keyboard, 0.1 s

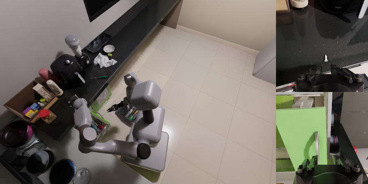R -338 1428 632, -88 0 -48, -1 -100 1, 38. L -537 1201 613, -31 83 47, 71 -13 70, 19. Camera 1253, 0 85 53, 100 0 0

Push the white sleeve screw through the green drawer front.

R> a7 f3 s5 L> f2 w1 x1
